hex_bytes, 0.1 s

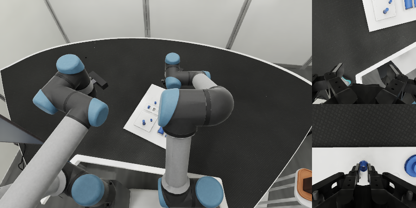R 75 984 695, 0 100 0, 89 0 -46, 14. L -286 724 417, 0 100 0, 74 0 -68, 85. Camera 1051, -1 86 52, 100 2 0

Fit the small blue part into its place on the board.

800800800800800800FEF800800800800800800005
